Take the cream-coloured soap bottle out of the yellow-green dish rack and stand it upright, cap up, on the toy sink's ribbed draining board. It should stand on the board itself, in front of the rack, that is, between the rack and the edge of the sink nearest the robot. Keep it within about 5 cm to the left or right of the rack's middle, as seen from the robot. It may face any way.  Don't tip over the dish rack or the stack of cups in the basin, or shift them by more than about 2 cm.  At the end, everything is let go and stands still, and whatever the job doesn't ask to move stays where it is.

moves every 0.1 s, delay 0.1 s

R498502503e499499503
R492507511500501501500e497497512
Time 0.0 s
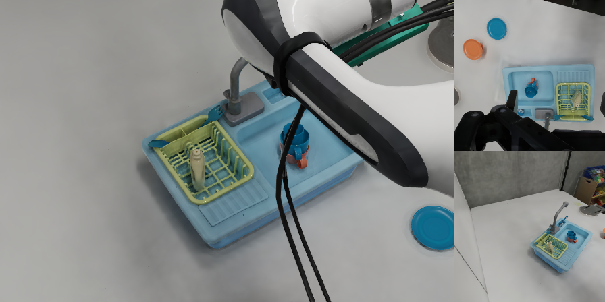C556 R533686404516598508411518458088e573626291

R484516523500502502500e494494526
R472528538500503504500e489491543
R461541552499504505500e484490561
R451554562498506506500e478492578
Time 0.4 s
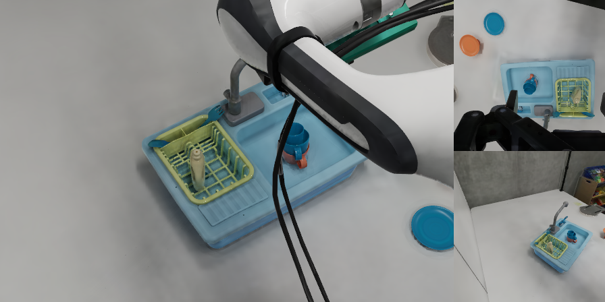C556 R528692412514599509410516459088e570625299

R444567568497508507500e473497591
R439580571496509507500e468505599
R437592569496510507500e463514603
R436603565496511507500e459525603
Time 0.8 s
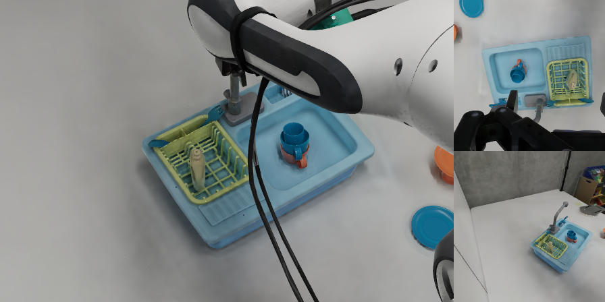C556 R513714430508599506407510464088e563625321

R438610559496512507500e457535599
R442614551496513506500e456544592
R448614542497513505500e458550583
R454610533497512504500e460554572
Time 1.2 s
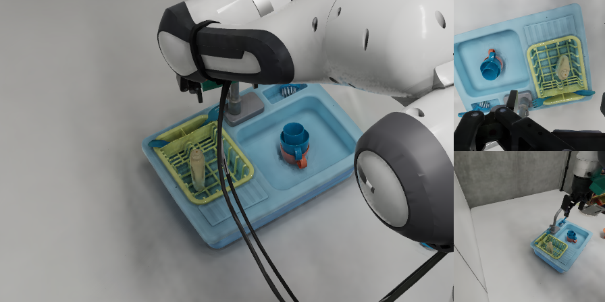C556 R497749444504600502404504474088e552634347

R461600525498511504500e464553559
R469586519499510503500e469549546
R477567514500509502500e475540534
R483543511500507502500e483528521
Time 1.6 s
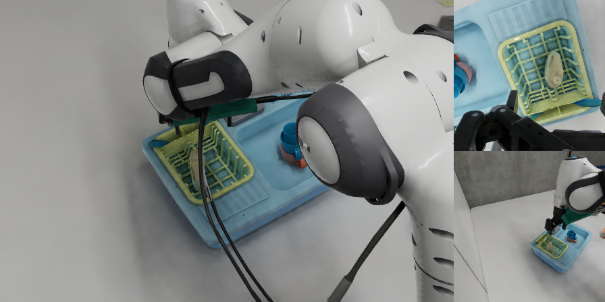C556 R488780448501600499402501483088e543648364

R489520509501505501500e490516511
R493504508501504501500
R495497506501503501500
R496495505
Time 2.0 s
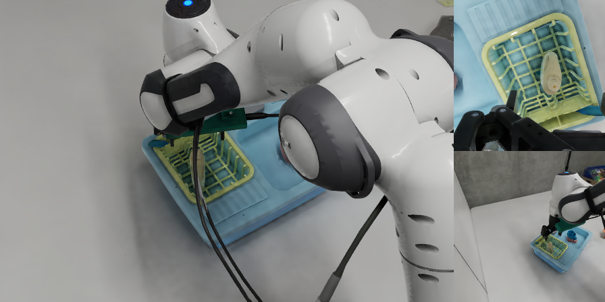C556 R486784449500600499401500485088e541653367

R497497503
R498498501
R498499500
R499499500
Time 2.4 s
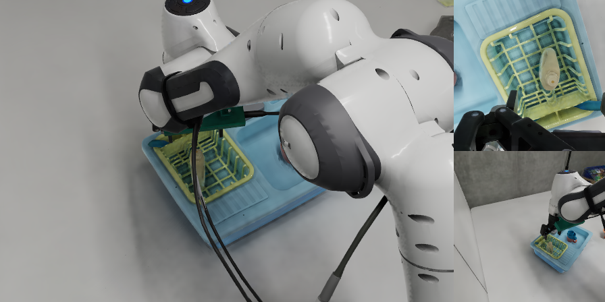C556 R486784450500600500401500486088e540653367

hold
hold
hold
hold
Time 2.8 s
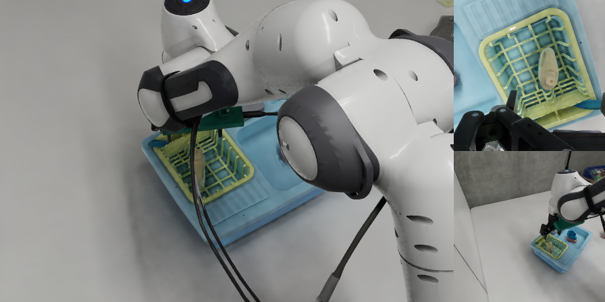C556 R485784450500600500401500487088e540653367

hold
R500505499500500500462
R500511498500500500462
R500521498500500500465
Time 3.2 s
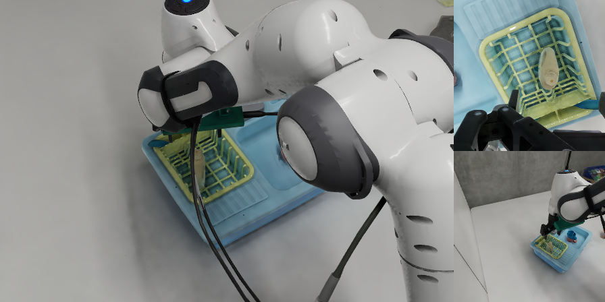C556 R486784450500600499401500487076e540653368

R500531499500500500475
R499538500501499500484
R499538501501499500493
R499530502
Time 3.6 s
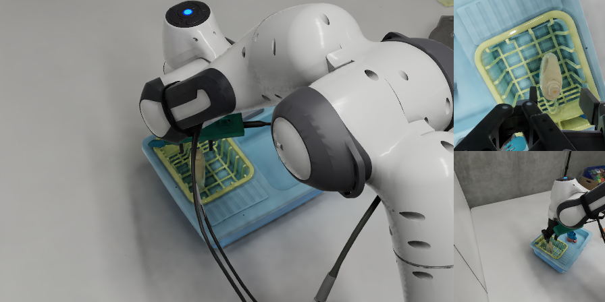C556 R486793449500600499401500487050e539656370

R498524504
R498520505
R498517505
R499515505
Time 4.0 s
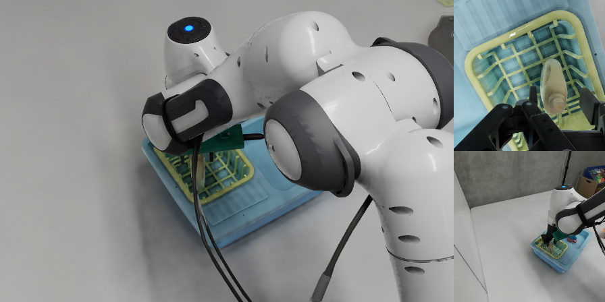C556 R486799448500600499401500487050e537660372

R499514504
R499513504
R499512504
R499511504
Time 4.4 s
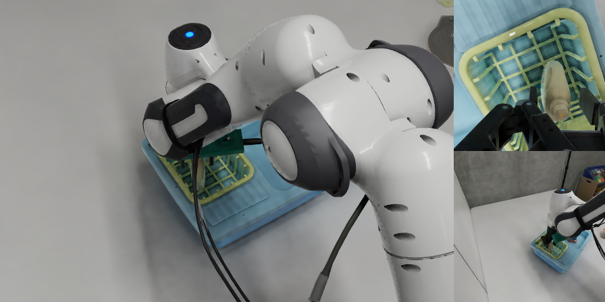C556 R486802449500600498401500487050e536662373

R499510504
R499510504
R499508504
R499506503
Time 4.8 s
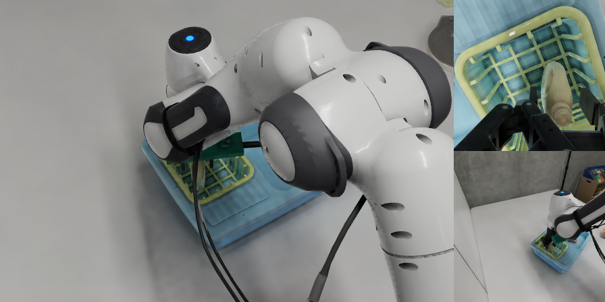C556 R486804449500600498401500487050e536663374

R499504503
R499503503
R499503503501499500460
R500503503501499500460
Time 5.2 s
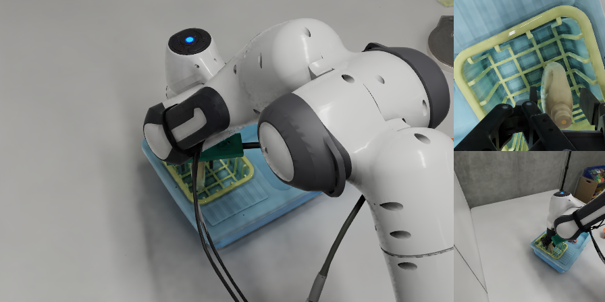C556 R486805449500600499401500487047e536664374

R500503503501499500460
R500502502501499500462
R501501502501499499471
R501501501501500499474
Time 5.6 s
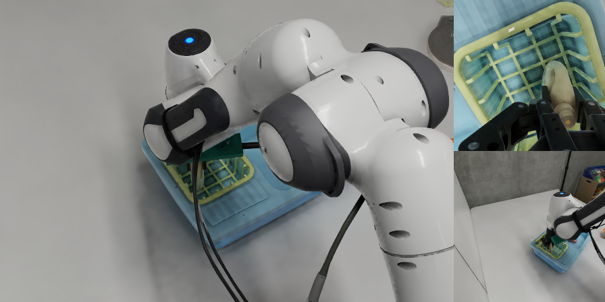C556 R485805449500600500401500486026e536664374

R501501500500500500474
R501501500500500500474
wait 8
R500494499
R500488499
R500470499500502500490
R500452499
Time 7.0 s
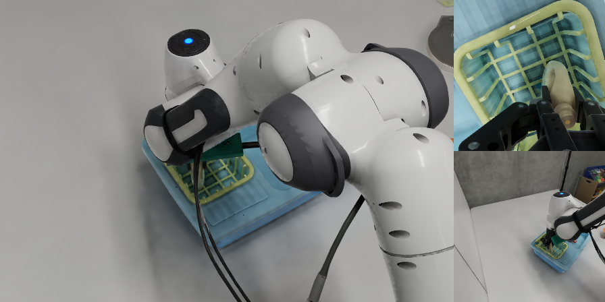C556 R485805450500600500401500486026e536663373

R502442496499510500490
R504437491498518500490
R508445481498524500490
R512456472497527500490
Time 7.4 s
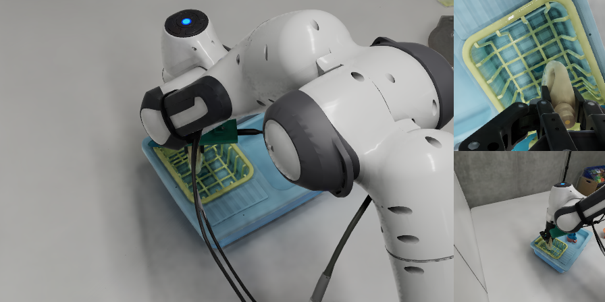C556 R485792453500600503400500500026e538658370

R515468464497528500490
R516476461497528500490
R515480460497528500490
R514482461498529501490
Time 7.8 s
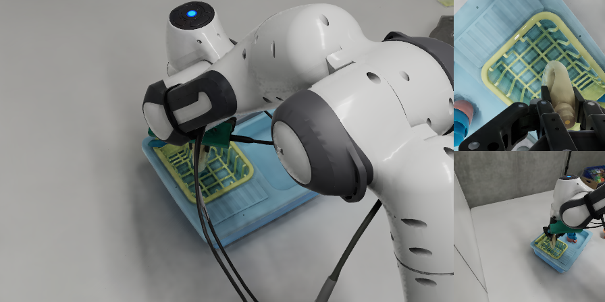C556 R489787446501600501405501530026e539651365

R513483463499529501490
R513484464499529502490
R513485464499529502490
R513485464500529502490
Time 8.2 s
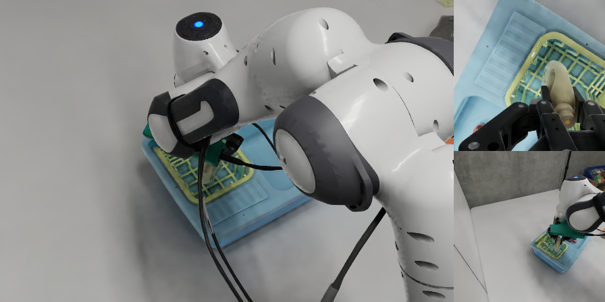C556 R493787440502600500415502553026e539647361

R513487463500529502490
R513489463500528502490
R509489468499521502490
R507492473499517503490
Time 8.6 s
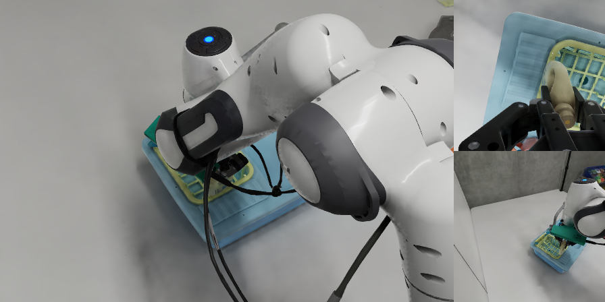C556 R497787433503600500432502573026e539644357

R505494477500514503490
R504496480500513503490
R503496482500511502490
R502494484499509502490
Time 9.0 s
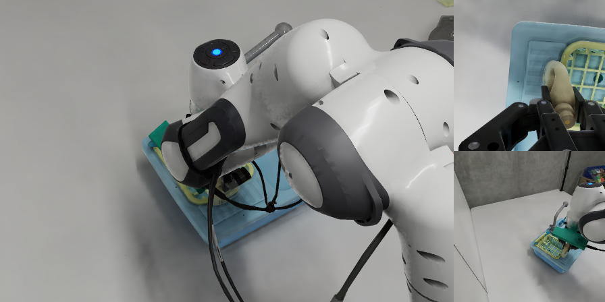C556 R499790429502600500442501581026e539643355

R500495487499506502490
R499496489500505502490
R498498490500504502490
R497497491500503502490
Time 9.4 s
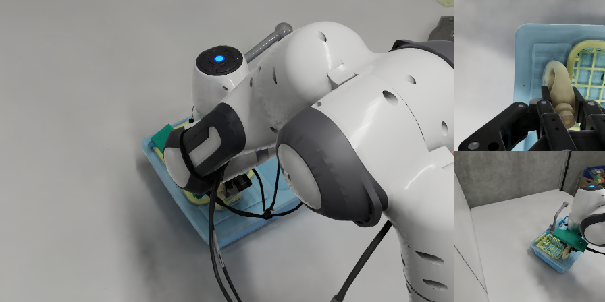C556 R500790428502600500445501583026e539643355

R497496492499503502490
R497495493499502502490
R497495494499502502490
R497495494
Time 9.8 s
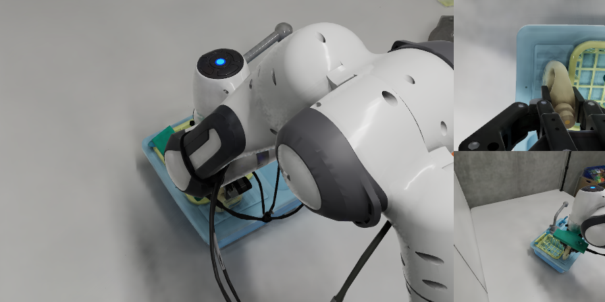C556 R500791427502600500445501584026e539643355

R497495494
R497495494
R498495495
R500495496
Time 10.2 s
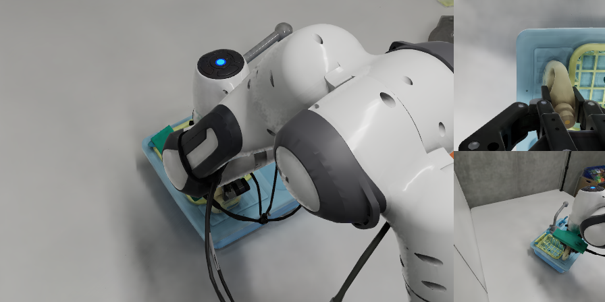C556 R499791426501600499448501585026e538643355

R501495498
R502495499
R502496499
R501498499
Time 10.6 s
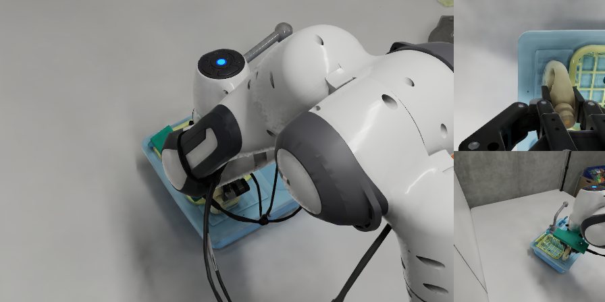C556 R499790426500600500447500585026e539642354

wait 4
R499504501
R499507501
R499507501
R498510502
R498513503
R497512503
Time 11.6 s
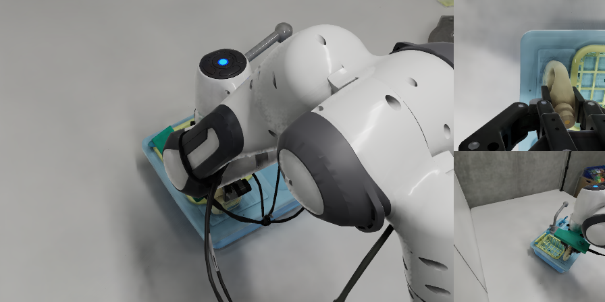C556 R499790425500600499447501585026e539642354

R497514504
R496515506
R495513507
R494515507
